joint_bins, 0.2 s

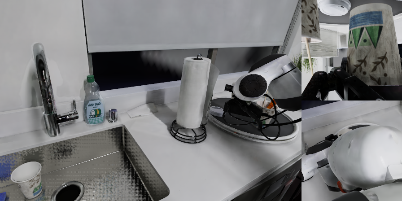R joints -49 22 53 -127 -117 120 135, 659 -124 171, 63 -69 -36, 74 67 0, 78. Camera 134 561 449, 83 -35 -42, -37 -93 5

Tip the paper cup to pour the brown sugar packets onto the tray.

128 128 128 128 128 128 128 225
